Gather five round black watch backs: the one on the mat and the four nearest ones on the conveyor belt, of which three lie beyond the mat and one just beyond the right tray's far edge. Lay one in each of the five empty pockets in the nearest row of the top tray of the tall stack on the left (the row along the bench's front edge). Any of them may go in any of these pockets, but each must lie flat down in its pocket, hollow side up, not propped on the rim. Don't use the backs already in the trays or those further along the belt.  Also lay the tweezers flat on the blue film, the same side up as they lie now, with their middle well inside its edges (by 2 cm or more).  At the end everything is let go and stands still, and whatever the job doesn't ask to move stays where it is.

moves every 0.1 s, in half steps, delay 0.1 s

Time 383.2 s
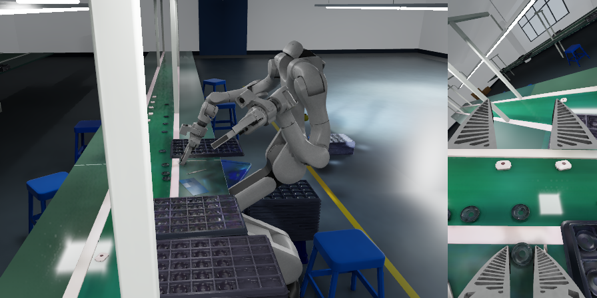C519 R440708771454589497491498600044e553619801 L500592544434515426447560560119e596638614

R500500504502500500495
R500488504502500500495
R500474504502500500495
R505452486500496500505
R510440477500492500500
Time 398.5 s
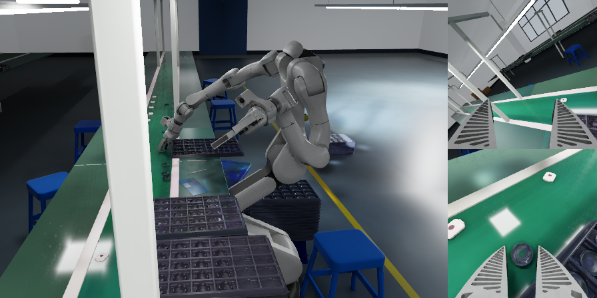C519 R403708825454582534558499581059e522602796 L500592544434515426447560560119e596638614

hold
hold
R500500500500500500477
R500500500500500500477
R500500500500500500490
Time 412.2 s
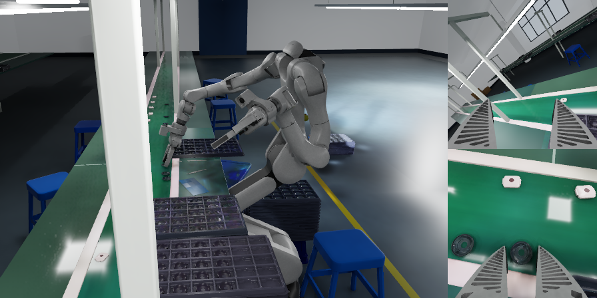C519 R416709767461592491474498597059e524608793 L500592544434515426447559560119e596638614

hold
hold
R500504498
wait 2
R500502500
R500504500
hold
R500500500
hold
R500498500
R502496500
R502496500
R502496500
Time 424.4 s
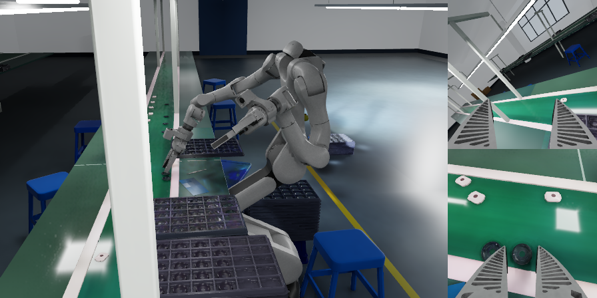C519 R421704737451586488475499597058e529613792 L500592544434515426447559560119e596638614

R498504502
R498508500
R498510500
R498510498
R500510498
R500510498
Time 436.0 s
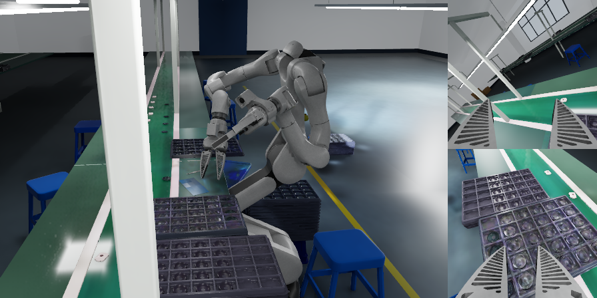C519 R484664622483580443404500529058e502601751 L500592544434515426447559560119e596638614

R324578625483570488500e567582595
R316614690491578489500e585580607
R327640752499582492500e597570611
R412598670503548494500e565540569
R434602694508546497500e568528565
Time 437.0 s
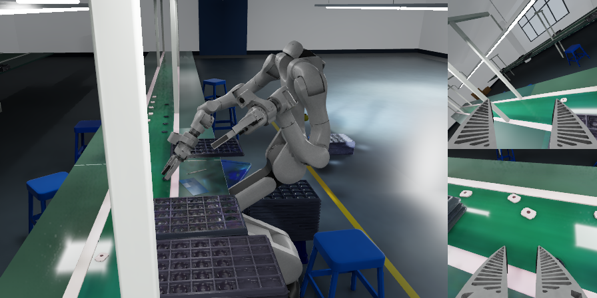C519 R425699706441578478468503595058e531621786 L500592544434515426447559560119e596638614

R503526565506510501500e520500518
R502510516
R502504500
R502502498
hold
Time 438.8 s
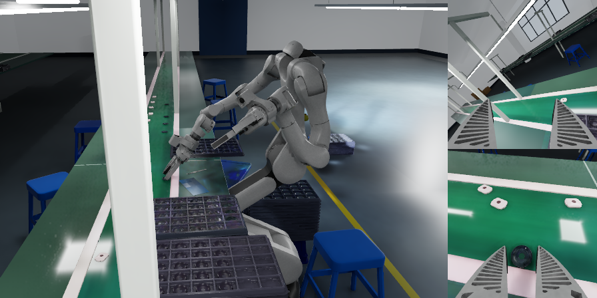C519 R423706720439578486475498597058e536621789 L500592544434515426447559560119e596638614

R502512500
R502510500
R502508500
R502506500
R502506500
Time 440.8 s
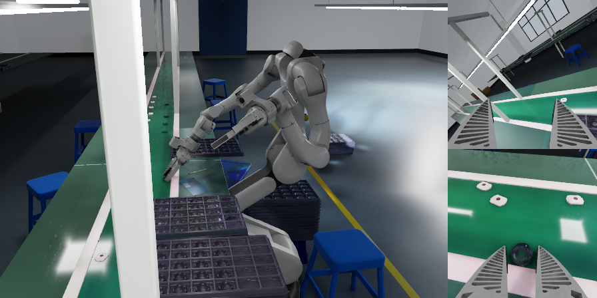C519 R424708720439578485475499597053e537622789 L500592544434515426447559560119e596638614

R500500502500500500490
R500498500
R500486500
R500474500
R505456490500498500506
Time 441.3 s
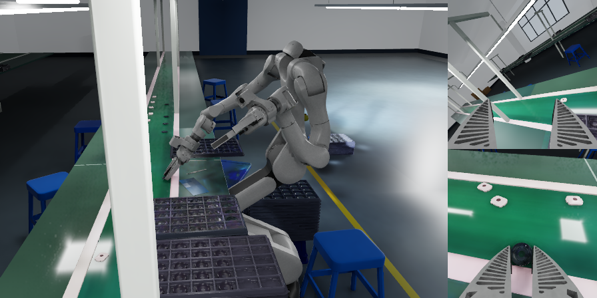C519 R425706720439578485475499597041e537621790 L500592544434515426447559560119e596638614

R510440481500494500500
R523432452500484502500
R537432429500478502500
R545434418500476502500
R543432418500476502500
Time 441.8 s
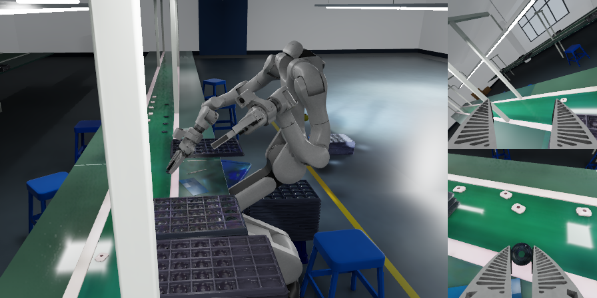C519 R432693709442578478464500593041e535619791 L500592544434515426447559560119e596638614

R545432416500476502500
R545430414500476502500
R526456446500486502500
R504482480500494502500
hold
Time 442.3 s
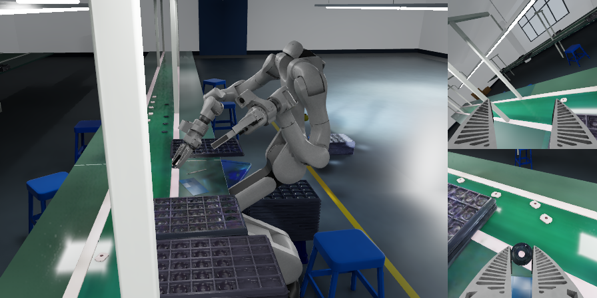C519 R441680692445578469450500587041e530617789 L500592544434515426447559560119e596638614

hold
hold
hold
R501502488498498500500e498502496
R505506454494494497500e490506481
R514512407488488495500e478512460
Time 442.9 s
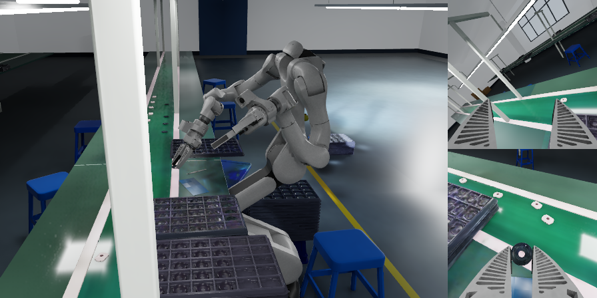C519 R442680690446578467448501586041e529617787 L500592544434515426447559560119e596638614

R521508357483482494500e468516438
R533502318479476494500e460514419
R548496288479468494500e454510403
R568488270480460496500e449502388
R591480262482454498500e450492378
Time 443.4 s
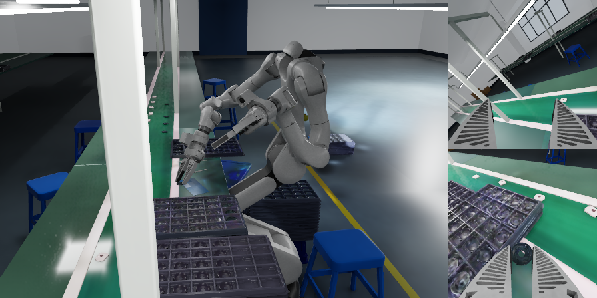C519 R454684649462575446431516571041e521620770 L500592544434515426447559560119e596638614

R610476270486452503500e457480373
R625476286491448507500e463470372
R632480311495444512500e469460372
R631484341499444514500e478452379
R622490372502448516500e487450388
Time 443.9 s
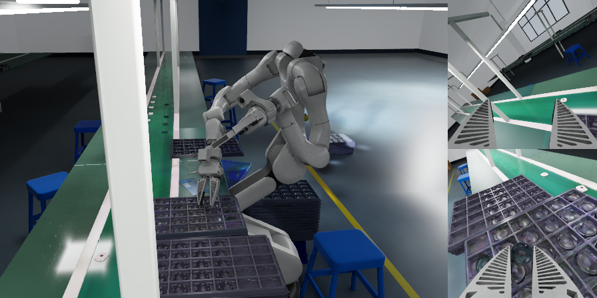C519 R490685596492571430405516526041e513614738 L500592544434515426447559560119e596638614

R605496402504452521500e496450401
R584500428506458521500e502454418
R562500448506466519500e505460432
R542498464505476515500e507470452
R522496478501484510500e505482472
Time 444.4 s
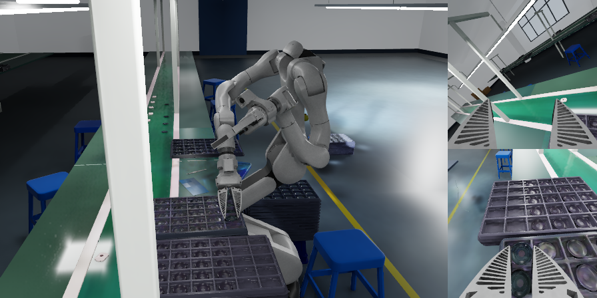C519 R510687582504575434400502495041e512605720 L500592544434515426447559560119e596638614

R507494489500494504500e501492490
R501496494
hold
hold
hold
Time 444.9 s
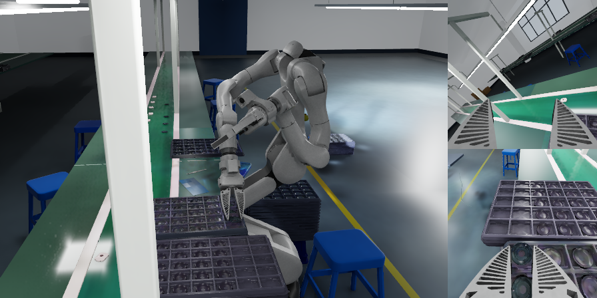C519 R512687580505575434400499491041e513603717 L500592544434515426447559560119e596638614

hold
R500504500
R500508502
R500510502
R500510502
R500510504
R500512502
R502512500
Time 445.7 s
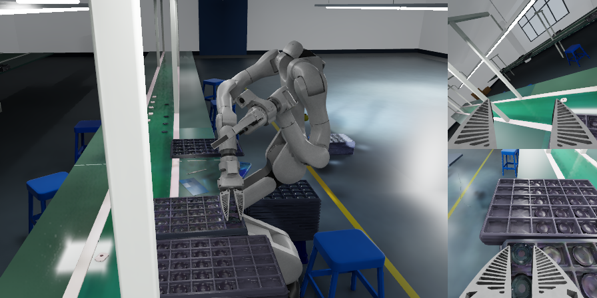C519 R511689580505575434400499491041e513603717 L500592544434515426447559560119e596638614

R504510500
R506510499
R504510498
R504510498
R504510498e512516499
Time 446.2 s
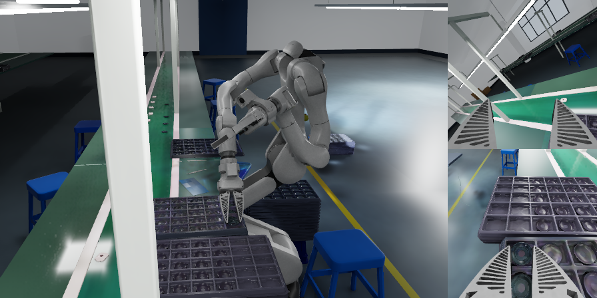C519 R511691580505575434400499491041e514604717 L500592544434515426447559560119e596638614

R504508498e512516499
R506506501
R504504502
hold
hold
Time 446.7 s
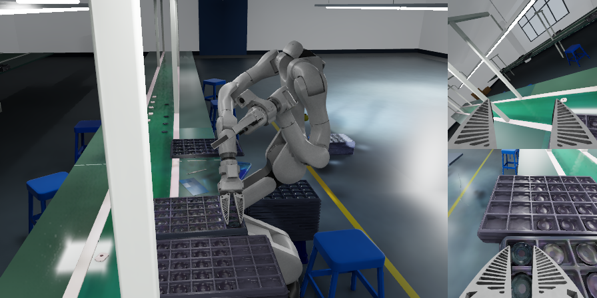C519 R512692580505575434400499491041e515606717 L500592544434515426447559560119e596638614

hold
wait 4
R500500500500498500514
R500498500500498500506
R496498500
hold
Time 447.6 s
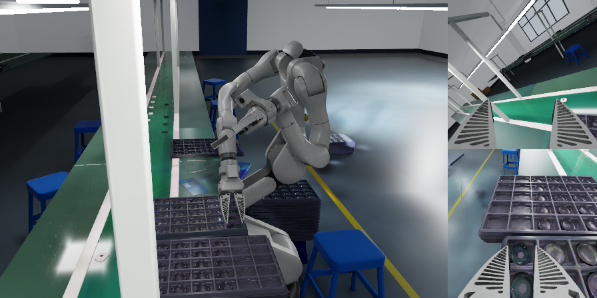C519 R512692580506575434400499490048e515606717 L500592544434515426447559560119e596638614

R498484500
R500468500
R495450512502502500513
R490442523502504498513
R478440556506510499509
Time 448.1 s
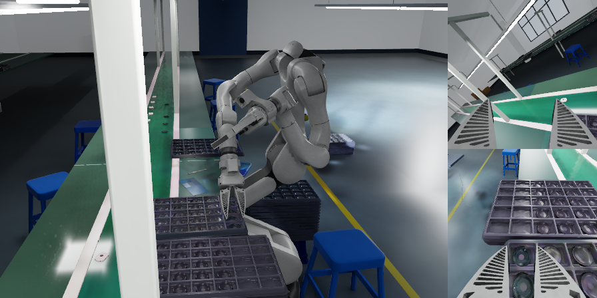C519 R512685581506575434400500491054e512604719 L500592544434515426447559560119e596638614

R469440585510514497500
R468442599512516497500
R464442599512516497500e474492556
R468444599513516495500
R471448602513516495500
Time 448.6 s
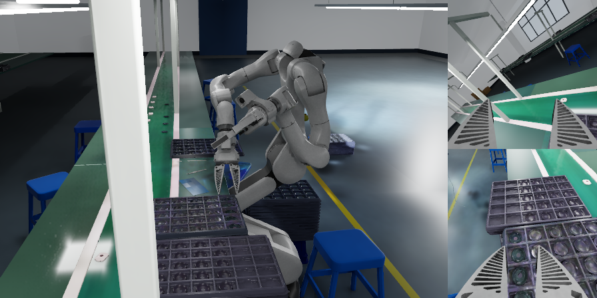C519 R504667603500581441400504506059e504599731 L500592544434515426447559560119e596638614

R484474563508508497500
R494496521e489486513
Re491488505
hold
hold
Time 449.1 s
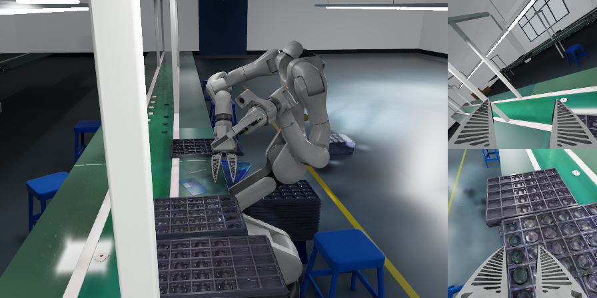C519 R502663611498583444401504509059e501598738 L500592544434515426447559560119e596638614

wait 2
R486514519504504500500e499500510
R447546565512514499500e492498535
R398584634522526496500e489496569
R359608703533538495500e488490601
R346620766539548492500e493484624
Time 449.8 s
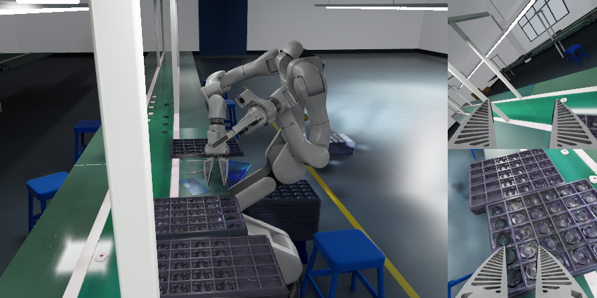C519 R486679635494590457404506526059e500597748 L500592544434515426447559560119e596638614

R401570677524532496500e498488582
R411562700525534494500e507484587
R417574775531548487500e518478616
R435550706523536492500e515484586
R455536702521536494500e524480581
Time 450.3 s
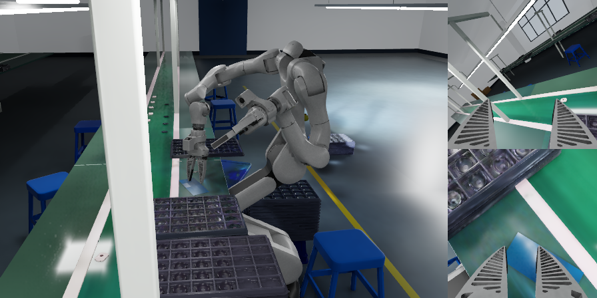C519 R465697686491598481417503555059e502593771 L500592544434515426447559560119e596638614

R477540747525546489500e536476596
R482534770525550489500e546474601
R499516705517540490500e540478577
R509508628511526493500e527486547
R502500555506510499500e512494519
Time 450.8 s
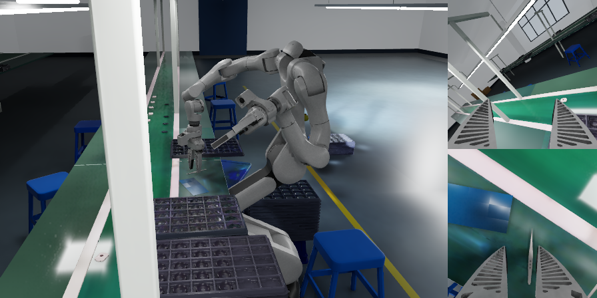C519 R462705737497600500440498580059e509589790 L500592544434515426447559560119e596638614

R499498514
hold
hold
hold
R502502500500500500465
R502506500500500500465
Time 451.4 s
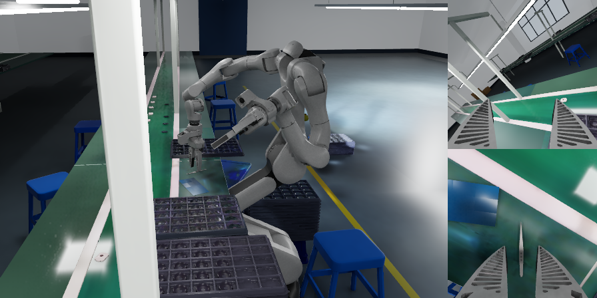C519 R462705742498600502443497582051e511588793 L500592544434515426447559560119e596638614

R504508500500500500482
R502510500
R502510500e496488500
R502512498e494486499
R491502493
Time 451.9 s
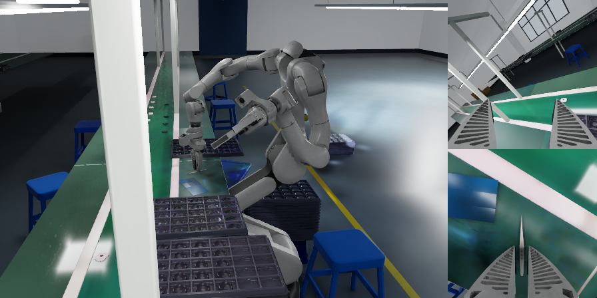C519 R464708743498600502443497582022e511588793 L500592544434515426447559560119e596638614

R493504493
R496510500
R498512502
R502510502
R502508502e496490500
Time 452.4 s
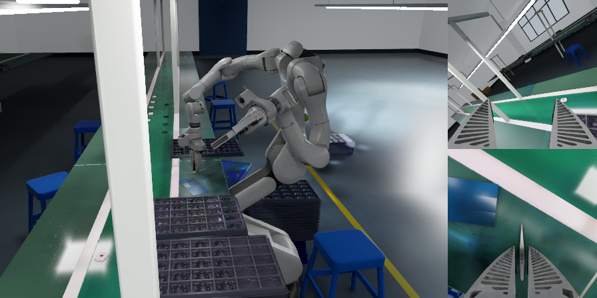C519 R463708742498600502443497582022e510587792 L500592544434515426447559560119e596638614

R502506502e494488499
R500500500500500500500
R500500500
hold
hold
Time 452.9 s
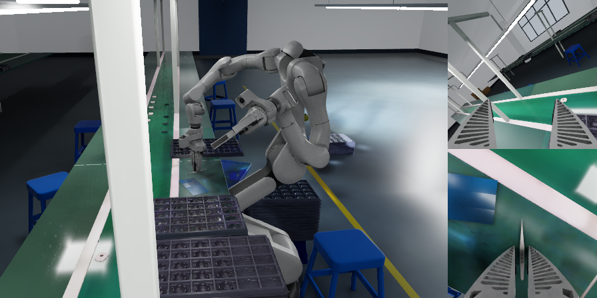C519 R463710742498600502443497582022e510586792 L500592544434515426447559560119e596638614

hold
R502502502500500502495
R500502502500498502495
R498502502500500502494
R500502498500500500494
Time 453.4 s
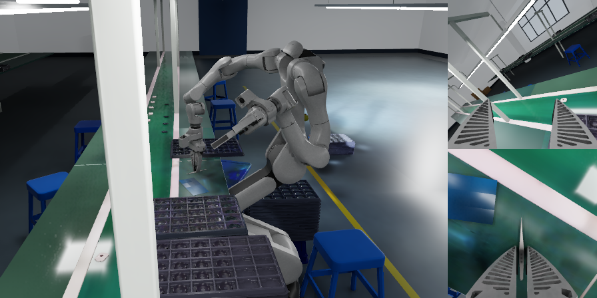C519 R463710743498600502442497581017e510586793 L500592544434515426447559560119e596638614

R500502498500500500494
R502502500500500500495
R502502500500500500495
R502502500498500500495
R502490500500500500495e498484504
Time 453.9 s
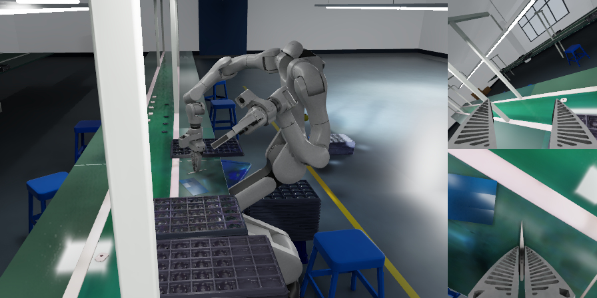C519 R463710743498600502442497582008e510585792 L500592544434515426447559560119e596638614

R502478500500500500495e495478506
R493454485500494502507
R491438473500490502500
R494434443500476500500
R491430413500464502500
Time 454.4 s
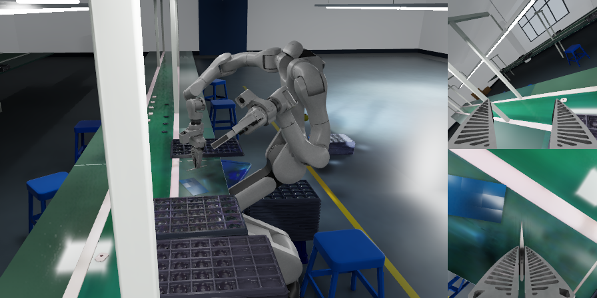C519 R464702739498600502438497579008e508581793 L500592544434515426447559560119e596638614

R492456437500474502500
R494480475500490502500e486478484
R496494498e494484497
R493492493
R497496494
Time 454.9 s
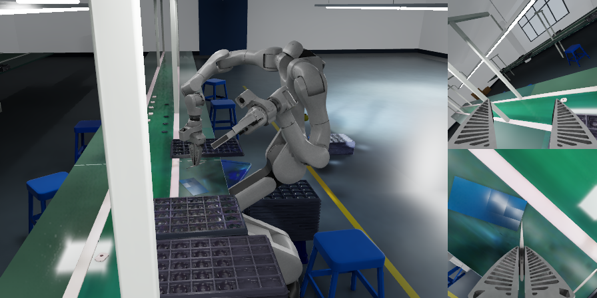C519 R464695730497600502428497570008e503576787 L500592544434515426447560560119e596638614

R498498496
R498498496
hold
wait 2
R497502494498496500500e496498496
R491508473498490502500e488496483
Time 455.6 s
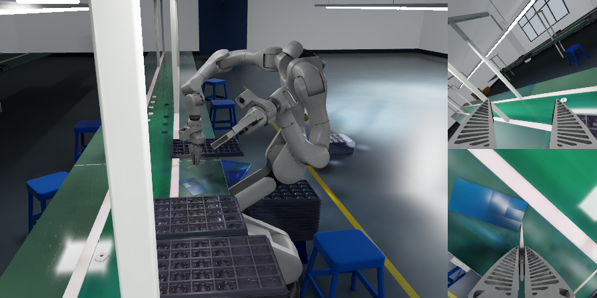C519 R464695729497600500427498569008e502576785 L500592544434515426447560560119e596638614

R485518452498482504500e478494464
R481524428496470504500e469490447
R483526414495460506500e467486432
R488526406497454506500e466482422
R493524409500448504500e468480416
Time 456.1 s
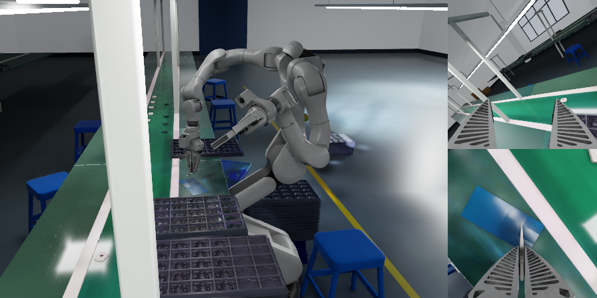C519 R461700714495600497413498550008e497574776 L500592544434515426447560560119e596638614

R498518417502444502500e475480415
R507514434504446498500e482480422
R511510453506452499500e487482432
R507506471506464499500e491484447
R504504484506478501500e495490467
